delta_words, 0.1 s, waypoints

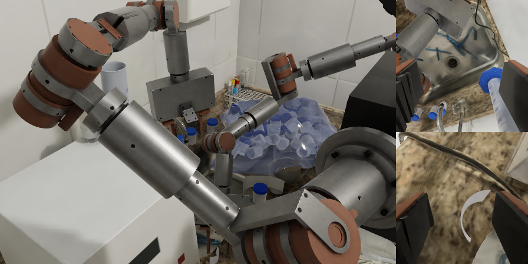R 54 775 653, -7 77 -64, -99 0 11, 45. L -28 476 753, 8 100 5, -91 9 -40, 57. Camera 815, 0 53 85, 100 0 0

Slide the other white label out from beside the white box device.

R right 1 cw 1 close 5 L right 0 tipaway 0 open 1
